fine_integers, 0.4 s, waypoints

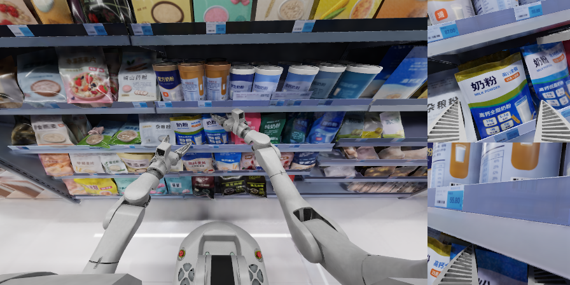R 733 10 264, 83 56 4, 56 -83 9, 83. L 556 227 185, 98 -15 -13, -18 -95 -25, 119. Base. Camera 54 23 618, 75 2 -67, 1 -100 -1
73297,969,26365,-18409,-6557,-19706,8299,55639,22682,18464,-22665,4771,-20206,11885,0,0,0

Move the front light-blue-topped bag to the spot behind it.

70958,596,26615,-18999,-6798,-20471,7553,55627,22683,18477,-22672,4771,-20195,11875,0,0,-6
